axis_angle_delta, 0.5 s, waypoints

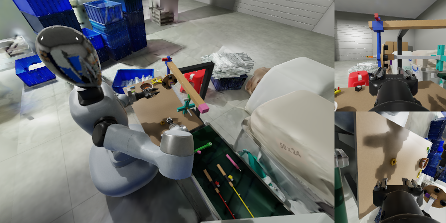R 383 -82 490, 27 71 -65, -17 70 70, 52. L 420 190 585, 99 -14 2, -14 -99 -1, 40. Camera 75 -585 1304, 32 57 -76, 87 -49 0

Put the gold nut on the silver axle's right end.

right position: -2.6 4.3 -3.9; rotation: -0.83 -0.38 0.41 33.8; gripper: 5.3
left position: 0.0 0.0 0.0; rotation: -0.25 0.48 -0.84 0.1; gripper: 4.0
